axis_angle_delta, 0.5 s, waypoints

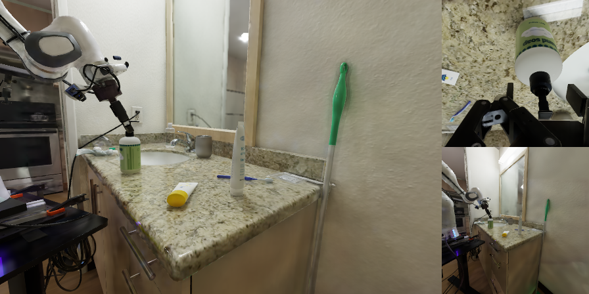R 299 -253 150, 33 -26 -91, 62 79 0, 70. Camera -187 -799 201, 91 38 -15, 39 -92 3

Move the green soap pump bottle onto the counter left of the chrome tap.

position: 0.1 -0.1 -0.3; rotation: 0.89 0.45 0.00 0.1; gripper: 0.7
